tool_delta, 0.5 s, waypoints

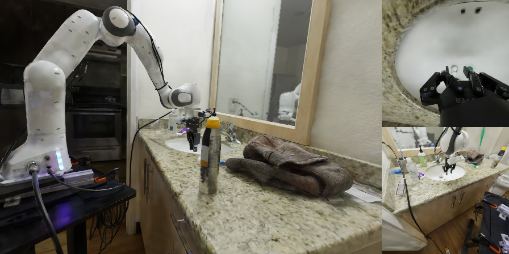R 28 272 976, 7 99 -7, -35 9 93, 52. Camera 242, 1 15 99, 100 -5 0

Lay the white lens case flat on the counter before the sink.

R468508530497504498507
